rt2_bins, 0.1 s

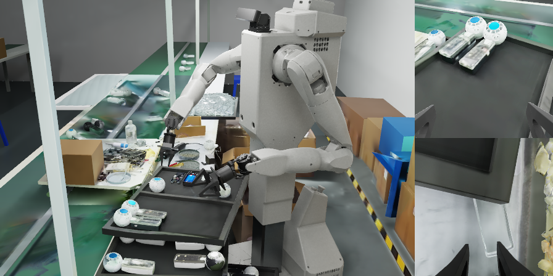R 458 -233 67, 28 35 -89, 92 -36 15, 28. L 455 241 163, 93 -2 -36, -3 -100 -1, 89. Camera 936 1632 907, -33 -88 -34, -94 35 0

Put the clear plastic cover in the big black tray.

0 128 128 128 128 128 128 174 128 128 128 128 128 128 2
